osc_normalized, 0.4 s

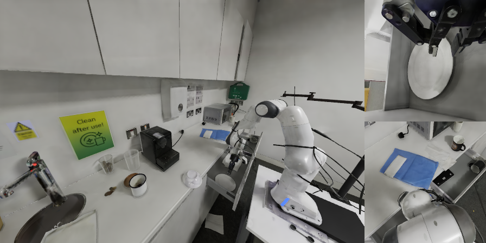R 353 -24 -152, 0 75 -66, -3 -66 -75, 30. Camera 220 784 605, 61 -71 -35, -76 -65 0

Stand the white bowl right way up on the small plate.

[0.007, -0.018, 0.460, 0.009, -0.003, 0.006, 0.33]
